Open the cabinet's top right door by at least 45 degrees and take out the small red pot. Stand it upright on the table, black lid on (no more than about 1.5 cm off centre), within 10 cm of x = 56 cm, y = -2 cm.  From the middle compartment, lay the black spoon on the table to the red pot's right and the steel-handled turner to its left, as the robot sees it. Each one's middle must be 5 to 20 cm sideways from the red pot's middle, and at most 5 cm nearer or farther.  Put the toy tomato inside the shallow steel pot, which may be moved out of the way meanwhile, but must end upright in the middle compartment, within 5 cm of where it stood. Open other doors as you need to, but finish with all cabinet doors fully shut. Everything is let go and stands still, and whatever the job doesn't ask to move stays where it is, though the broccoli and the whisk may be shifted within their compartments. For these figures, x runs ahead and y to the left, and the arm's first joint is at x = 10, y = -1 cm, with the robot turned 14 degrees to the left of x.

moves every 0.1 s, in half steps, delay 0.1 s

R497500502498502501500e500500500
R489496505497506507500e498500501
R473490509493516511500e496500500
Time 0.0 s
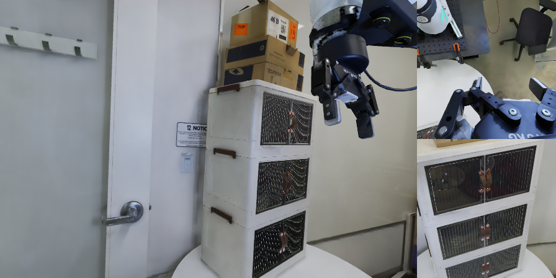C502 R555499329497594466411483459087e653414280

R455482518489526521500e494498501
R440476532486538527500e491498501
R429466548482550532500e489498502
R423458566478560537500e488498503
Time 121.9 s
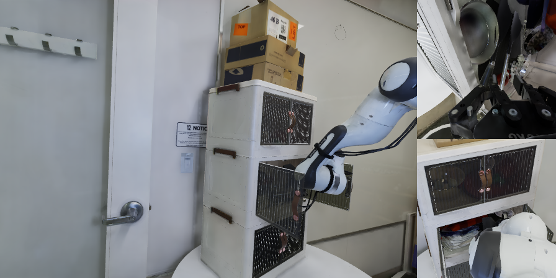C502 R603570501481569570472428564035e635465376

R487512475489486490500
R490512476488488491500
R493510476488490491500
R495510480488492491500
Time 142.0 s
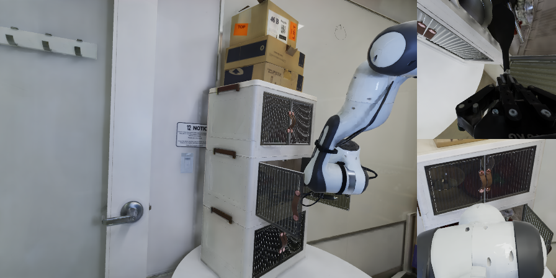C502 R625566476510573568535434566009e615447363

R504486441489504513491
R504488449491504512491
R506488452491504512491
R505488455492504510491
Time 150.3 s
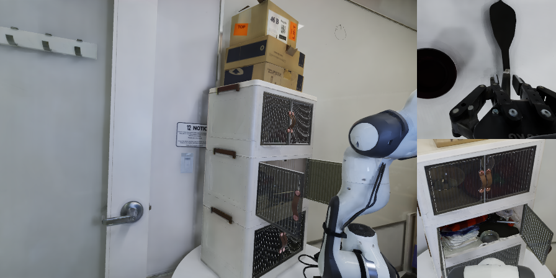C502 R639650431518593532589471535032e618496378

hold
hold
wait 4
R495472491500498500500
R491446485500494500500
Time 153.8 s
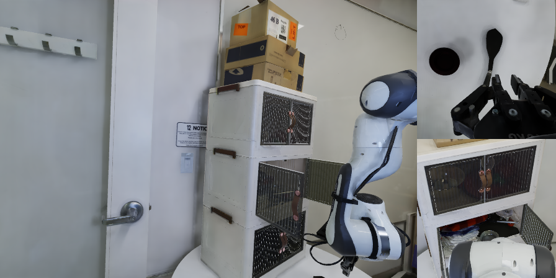C502 R638622435512593535576469557026e624470376

R493340535500452488500
R481350538503452486500
R474360546508452483500
R470368554512454481500
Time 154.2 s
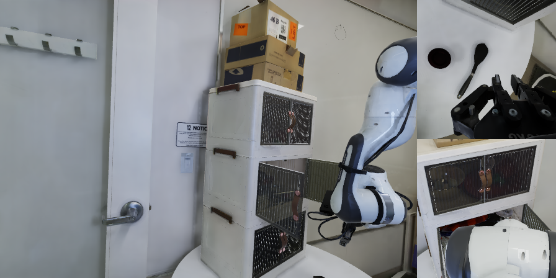C502 R637599444508591541558463573026e627452369

R464380567515456482500
R460390576516456481500
R461410578515462482500
R466428582515466482500
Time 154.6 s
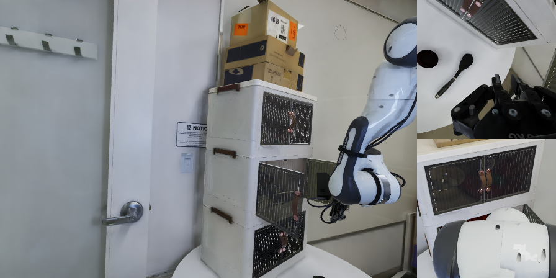C502 R631581455505586550536451580026e625443363

R465442585515470482500
R476464564511480487500
R473470568512480485500
R471472576514478484500
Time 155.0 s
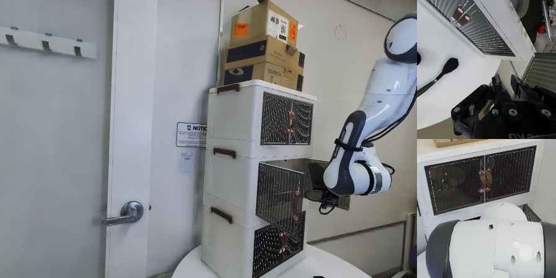C502 R626572465503582557520443580026e624442362

R466470591516476483500
R475480574512482485500
R475488581516482483500
R473494589519480481500
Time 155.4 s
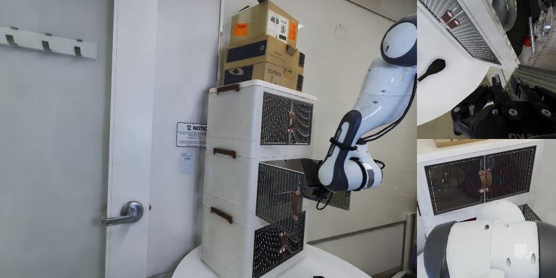C502 R622567474501578562508438578026e622444363

R468494597521480480500
R466500605524478478500
R466504612526478477500
R466508605524480478500
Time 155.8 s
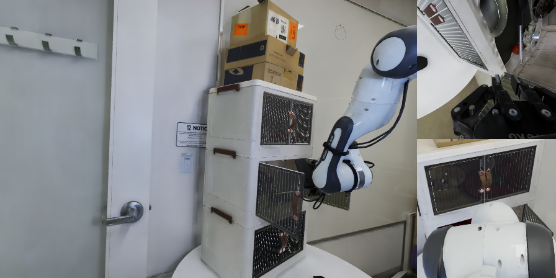C502 R619565485501573569495431573026e619450366

R467518607521484480500
R468522601520486483500
R471520586518490487500
R470520577515492493500
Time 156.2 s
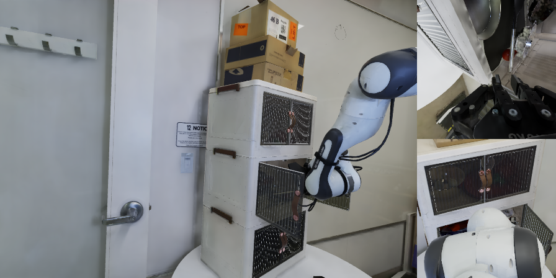C502 R616567496501567574485427566026e615460370

R470518570512494497500
R470514563511496498500
R478510553509498499500
R480510545507500500500
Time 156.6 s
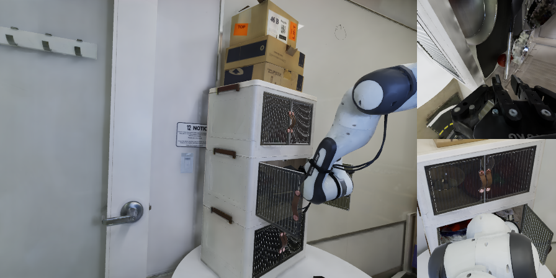C502 R613569503500564577481424563026e614468373

R483510541504502502500
R484510538
R482512537503502505500
R481512535502504508500
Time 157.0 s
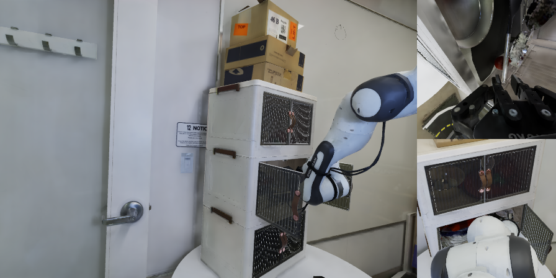C502 R612570507500562578480423561026e614472374

R480514533502504508500
R479514527501504506500
R479510522501502506500
R481508519501502506500
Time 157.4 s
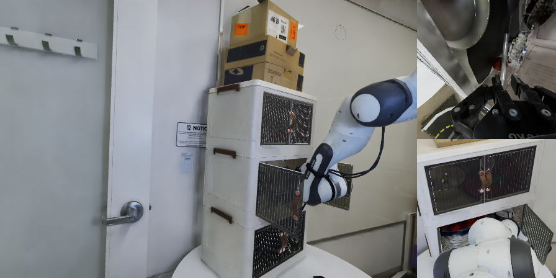C502 R611571510499562579481423561026e615474375

R483508515500504504500
R485506514499504505500
R484506512499504505500
R485506509
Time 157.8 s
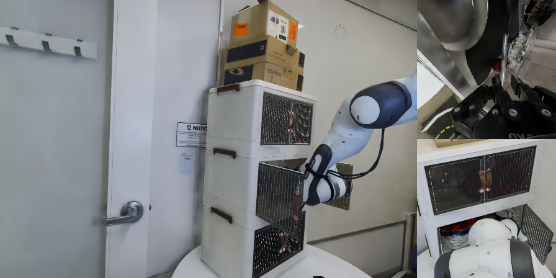C502 R611571511499562579482423561026e615475375

R490504506
R495504503
hold
hold
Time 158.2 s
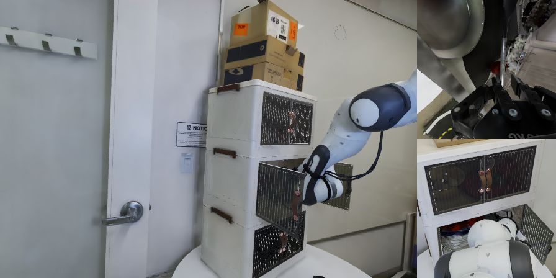C502 R609572512499562579484422561026e615477375

hold
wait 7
R501504506497500502500
R502508515492500502500
R502510522490500506500
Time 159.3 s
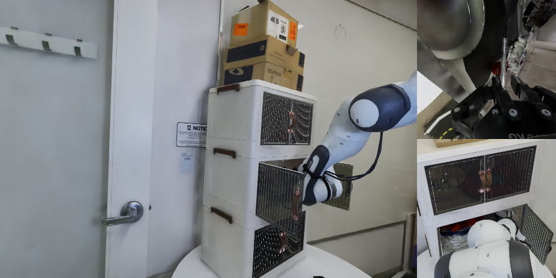C502 R609573512499563578485423562026e615477376

R501510525491498508500
R502508522494496506500
R504510521496496505500
R501514521
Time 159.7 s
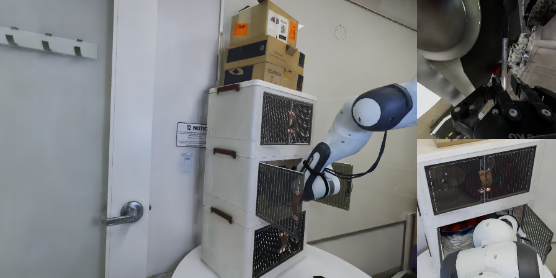C502 R610574514498567575488426566026e618478377

R497512518
R495514519498496501500
R495516519497496502500
R497512518
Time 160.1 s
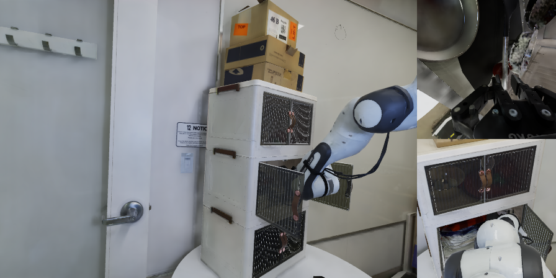C502 R610575516498568573488427568026e619479377

R500508516
R503506512
R502506511
R501506509
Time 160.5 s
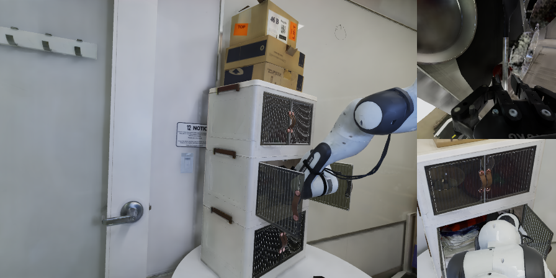C502 R609576517497569572489428568026e621480378

R500504507
R501502506
hold
hold
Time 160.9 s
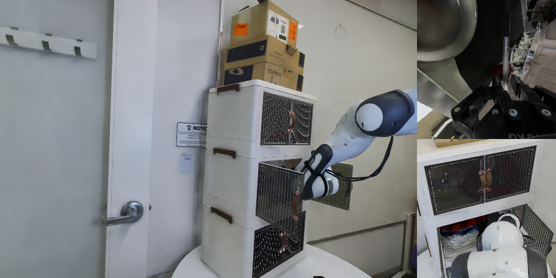C502 R610577518496569573488427568026e622482378

hold
hold
hold
hold
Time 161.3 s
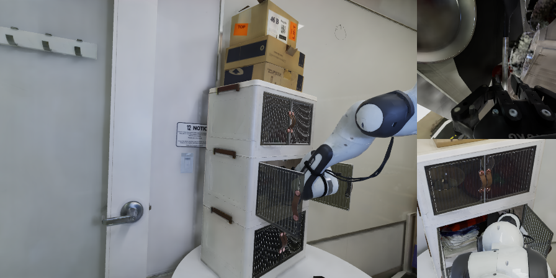C502 R609576518496568573488427568026e622482378

hold
R501500497500500500474
R501500497500500500474
R501500497500500500476
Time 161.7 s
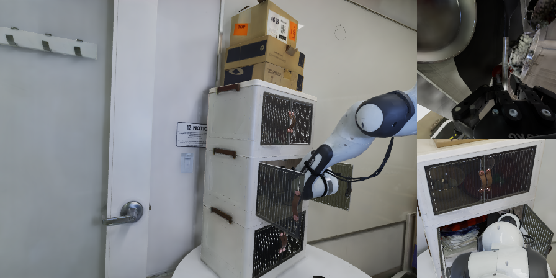C502 R609576518496568573488427568019e622482378

R501500497500500500487
R501500497500500500491
R501500497500500500491
R501500497500500500491
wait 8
R499496491501502497491
R496494486502502496491
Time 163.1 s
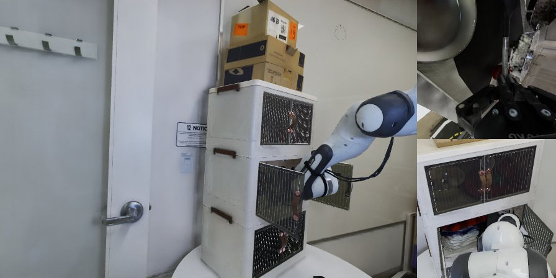C502 R609576518496568573488427567009e622482378

R496492482503502493491
R495488480503504493491
R495486477503504493491
R497486476503504493491
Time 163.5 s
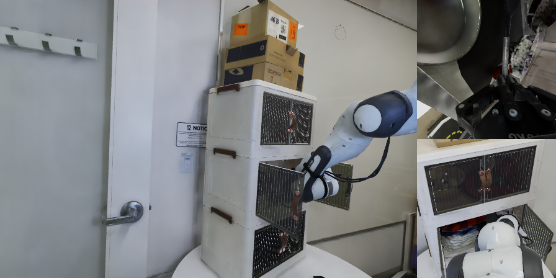C502 R609576517497567575485426565009e619481378

R499488479501504495491
R501490486501506497491
R504490491
R503492493
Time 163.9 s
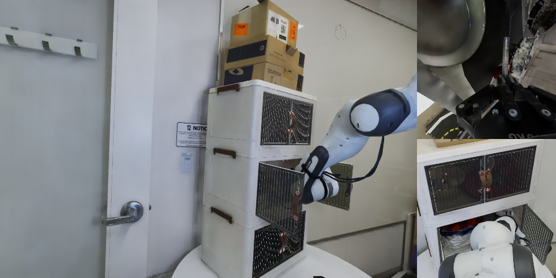C502 R608575515499565576484425564009e616480376

R504492495
R504492495
R502492496
R499494498
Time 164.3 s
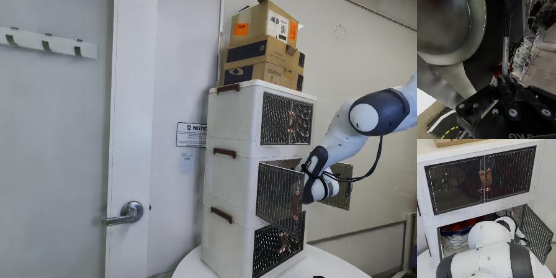C502 R608575514500566575484426565009e615479376

R498494501
R497494502
R498494504
R499496503
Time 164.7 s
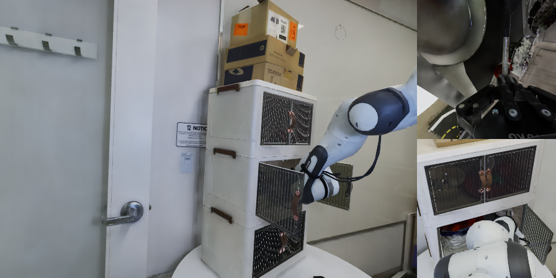C502 R608575514501566575485426565009e614479376

hold
hold
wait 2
R499494491503502498491
R498486482507504496491
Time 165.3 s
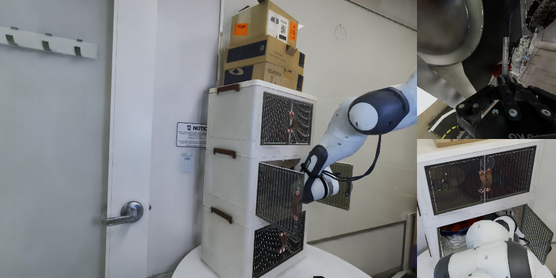C502 R608574514501565576485425565009e613479375

R497476472512506493491
R491470466515506493491
R494470459515506493491
R501470455515506493491
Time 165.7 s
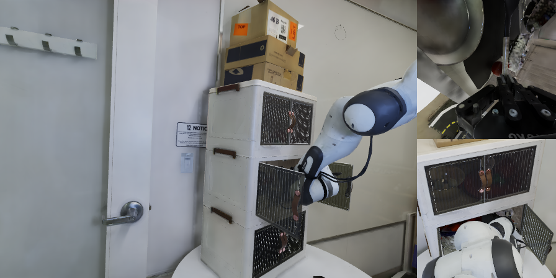C502 R608571511505562578485423562009e607478373

R509468450513508494491
R513468445513510494491
R518472437510512496491
R521476431504512500491
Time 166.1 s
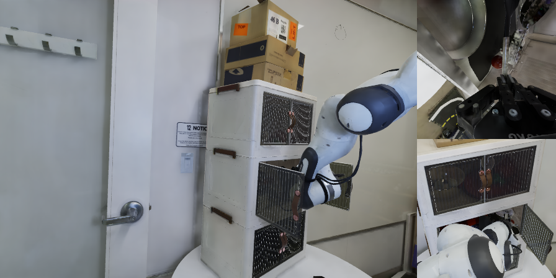C502 R610568504511557581487420558009e599475368

R526480421499514503491
R532482415494516506491
R539482410489518509491
R539484406485518514491
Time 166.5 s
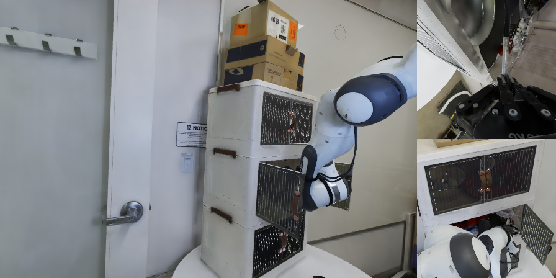C502 R615567494518558579493420560009e594469363

R531486420485516514491
R530488418482516516491
R525490422483514518491
R520490425483512518491
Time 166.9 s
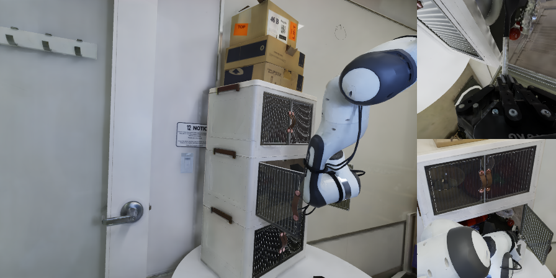C502 R623566482522565573504425566009e595460360

R507490446488506515491
R503490458489504513491
R501490467491504512491
R502492473493504511491
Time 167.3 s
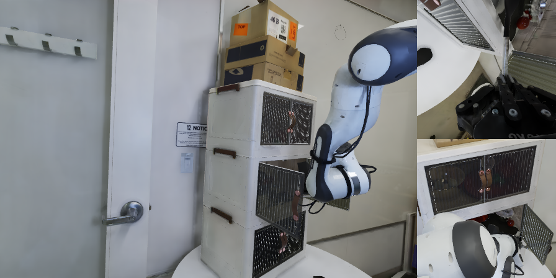C502 R627565473523571567513430570009e598451357

R501492478495502510491
R500490484495502510491
R497490488495500508491
R496490490495500508491
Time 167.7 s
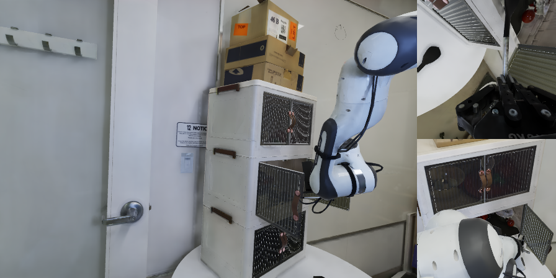C502 R630566468523574564518433572009e600447355

R494490494497500507491
R494490494498500508491
R493490500500498507491
R491490505499498505491
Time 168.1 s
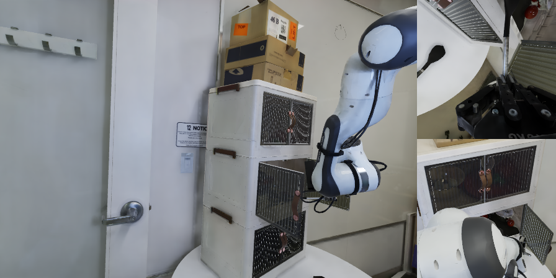C502 R631566465522576561521435573009e602445354

R490488511
R487488513
R488488515502494503491
R488490515501494502491
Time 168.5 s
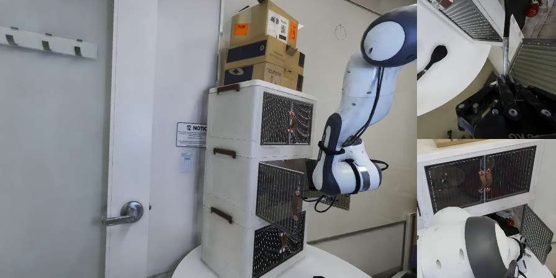C502 R631565464522577561522436573009e603444354

R491490515
R494490513
R496494512
R496498509
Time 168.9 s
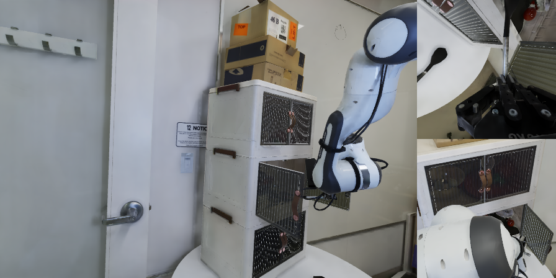C502 R630564465520577561522436573009e604443354

R500502507
R500504504
R500504504
R501504502
